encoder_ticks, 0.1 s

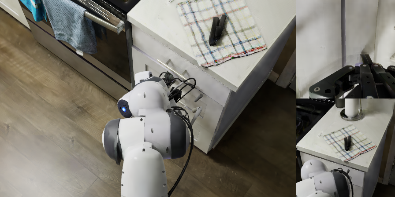R joints -4 64 -4 -84 -116 150 60, 737 -168 -246, 57 -57 -59, -42 42 -80, 2. Camera -57 0 1296, 43 -4 -90, -9 -100 0
2001,2780,1999,1087,726,3752,2734,2

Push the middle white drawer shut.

1989,2821,2001,1142,712,3778,2721,2
